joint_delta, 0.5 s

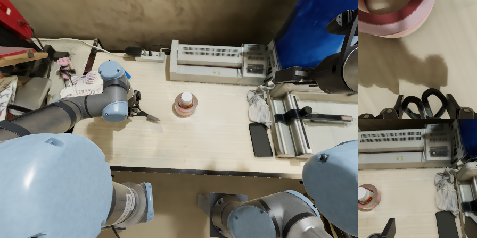R joints -72 -53 -113 -77 82 16, 372 -310 416, 48 1 -88, 0 -100 -2, 88. L joints -77 -96 -131 -43 90 -54, 429 215 34, 0 0 -100, 92 -39 0, 58. Camera 101 -28 766, 38 2 -92, 7 -100 1

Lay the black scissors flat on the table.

L501492496513500500460
